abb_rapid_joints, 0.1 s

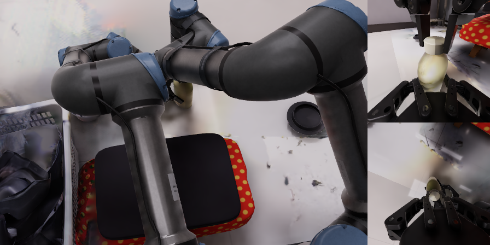R joints -62 -132 -89 -50 90 181, 664 -24 151, 0 0 -100, -45 89 0, 31. L joints -84 -161 -57 -100 45 -213, 663 -28 52, -47 -75 -47, -85 53 0, 60. Camera -125 100 1213, 50 -8 -86, -16 -99 0
T_ROB_R: MoveAbsJ [-62.0,-132.1,-88.6,-49.6,89.9,180.6], vmax, fine, tool0;
T_ROB_R: g_MoveTo 31.1;
T_ROB_L: MoveAbsJ [-84.4,-161.3,-56.9,-100.4,45.5,-212.6], vmax, fine, tool0;
T_ROB_L: g_MoveTo 59.6;

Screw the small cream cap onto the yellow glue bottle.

T_ROB_R: MoveAbsJ [-62.1,-132.0,-88.4,-49.8,89.8,180.8], vmax, fine, tool0;
T_ROB_R: g_MoveTo 55.3;
T_ROB_L: g_MoveTo 87.6;
